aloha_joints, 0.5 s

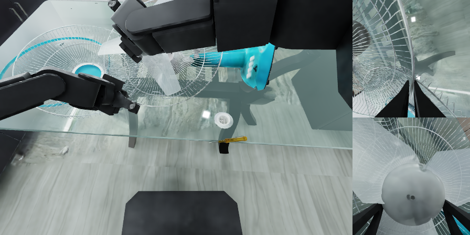R joints -84 -5 106 -74 -63 -47 67, 666 108 181, 65 -5 -76, 51 -71 48, 88. L joints 52 -52 -73 108 3 -42 -38, 538 194 71, 52 -24 -82, -72 39 -57, 7. Torso joints 100. Base. Camera 218 23 488, 50 0 -86, 0 -100 -1
[0.913, -0.907, -1.281, 1.885, 0.049, -0.739, -0.656, 0.07, -1.469, -0.094, 1.848, -1.299, -1.105, -0.819, 1.172, 0.88, 0.100, 0.000, 0.000, 0.000]

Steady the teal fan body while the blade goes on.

[0.908, -0.906, -1.283, 1.882, 0.061, -0.741, -0.654, 0.00, -1.446, -0.074, 1.852, -1.294, -1.100, -0.808, 1.143, 0.60, 0.100, 0.000, 0.000, 0.000]
